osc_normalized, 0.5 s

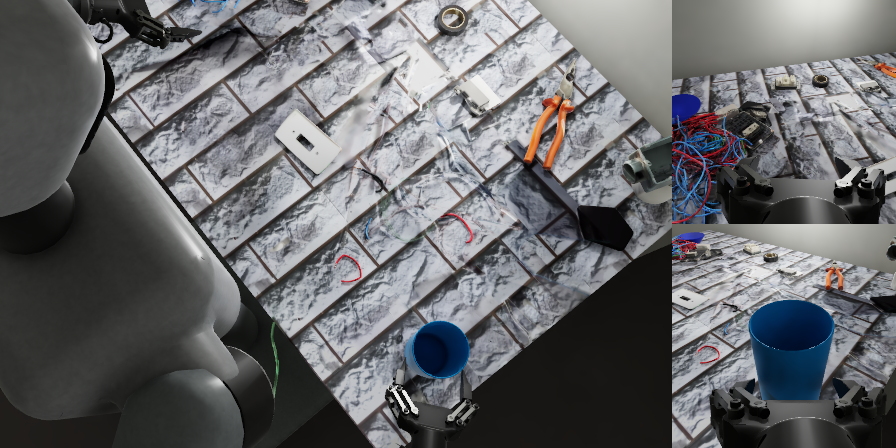R 242 -340 99, 62 51 -59, 64 -77 0, 89. L 290 335 199, 77 -22 -60, -27 -96 1, 89. Camera 106 -268 1149, 15 18 -97, 78 -63 0

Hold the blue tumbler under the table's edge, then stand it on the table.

[0.054, 0.054, -0.042, 0.000, 0.000, 0.000, -1.00, 0.009, -0.011, -0.002, 0.000, 0.000, 0.000, -1.00]
